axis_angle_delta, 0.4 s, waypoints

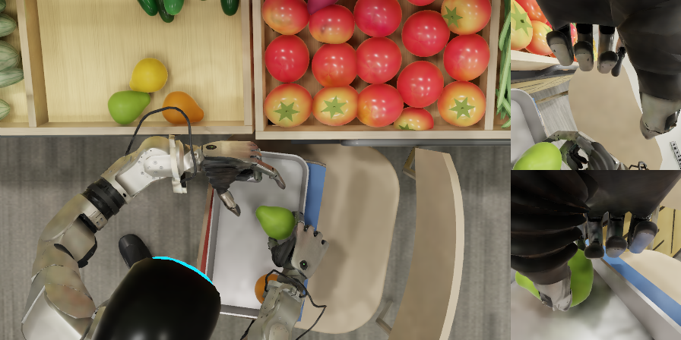R 160 -82 230, 1 52 -85, -94 29 17, 51, tips -11 -78 143, -11 -143 139, 5 -90 98, 16 -92 90, 31 -98 80. L 216 -17 380, -58 -77 -27, 81 -59 -5, 68, tips -24 65 139, -23 152 133, -3 95 93, 11 99 86, 25 101 78. Camera 359 -71 1457, -10 7 -99, 39 -92 -10

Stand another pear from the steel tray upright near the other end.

right position: 0.0 0.0 1.1; rotation: 0.82 0.57 -0.01 1.7; gripper: 4.4; thumb: 0.0 0.0 0.0; index: 0.0 0.0 0.0
left position: 0.0 0.0 -0.3; rotation: 0.97 0.18 0.13 0.1; gripper: 6.6; thumb: 0.0 0.0 0.0; index: 0.0 0.0 0.0
